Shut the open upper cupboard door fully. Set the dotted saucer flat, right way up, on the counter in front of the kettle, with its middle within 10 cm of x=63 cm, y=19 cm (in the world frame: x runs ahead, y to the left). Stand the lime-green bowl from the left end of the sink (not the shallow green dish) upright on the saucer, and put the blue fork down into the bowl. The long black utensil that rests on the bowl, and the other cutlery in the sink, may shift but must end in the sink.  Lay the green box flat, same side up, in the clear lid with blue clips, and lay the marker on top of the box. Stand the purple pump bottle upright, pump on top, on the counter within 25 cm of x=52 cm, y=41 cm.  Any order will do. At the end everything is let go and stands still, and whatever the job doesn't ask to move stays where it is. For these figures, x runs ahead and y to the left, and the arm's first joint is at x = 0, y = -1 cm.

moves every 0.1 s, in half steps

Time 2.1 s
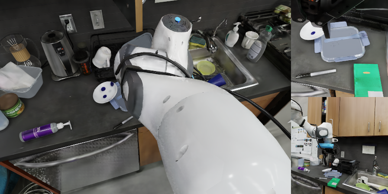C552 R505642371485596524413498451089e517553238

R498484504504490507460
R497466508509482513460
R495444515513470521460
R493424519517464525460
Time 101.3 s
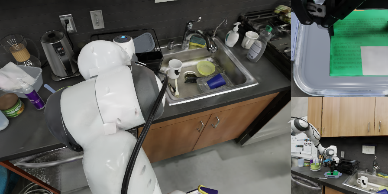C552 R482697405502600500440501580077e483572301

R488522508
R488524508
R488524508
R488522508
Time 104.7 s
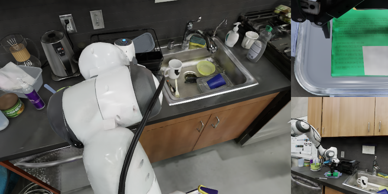C552 R480701406500600500440500580090e483574303

R502472493
R502444493
R503420489
R500408452496500498460
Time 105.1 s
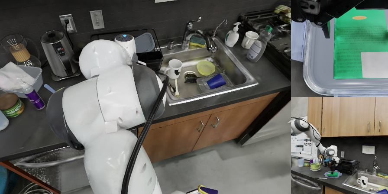C552 R480694407498600502440497580088e484571300

R497406416496498496460
R495434386496500496460
R493464369496500496460
R495486362496500496470
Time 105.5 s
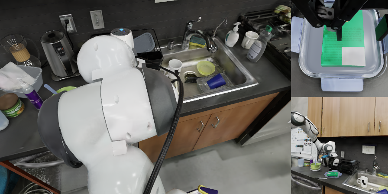C552 R479684396498600500438499579052e488563290

R500498392497500497480
R500500398500502497490
R501500405
R501500408502502496500
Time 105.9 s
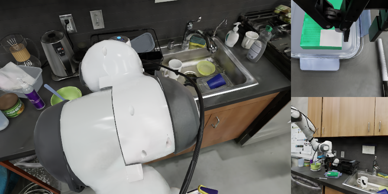C552 R478684383498600499438500578037e493558281

R499498415
R499498433
R500498443
R501498453
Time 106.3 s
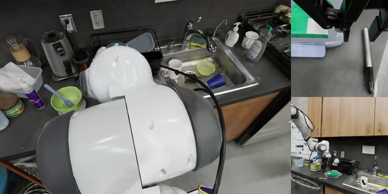C552 R477683375498600499437500578037e497555276

R501500459
R500500465
R500500467503500497500
R500500470
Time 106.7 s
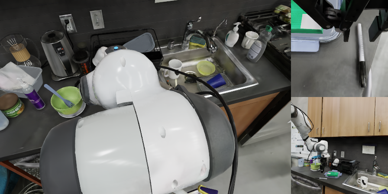C552 R477683370498600499437500578037e500554273

R500500470
R500500473
R500500479
R499500484
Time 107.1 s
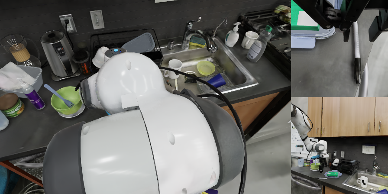C552 R477683367498600499436499577037e502554270

R501500489
R500500492
R499500493
R500500497
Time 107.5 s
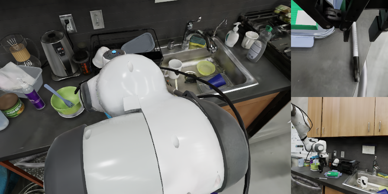C552 R477683366499600500437499578037e503553269

R501500499
hold
R504500502
hold
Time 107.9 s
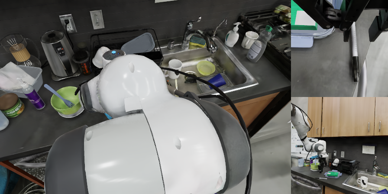C552 R477683366500600500437499578037e503553269

hold
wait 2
R501524501
R506548500
R508564500
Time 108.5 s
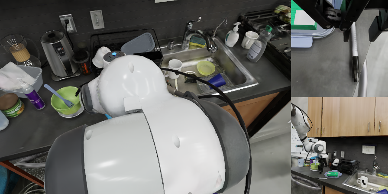C552 R477685366500600501438499578037e502553270

R508574503497498500500
R505572506
R502570509
R501562510
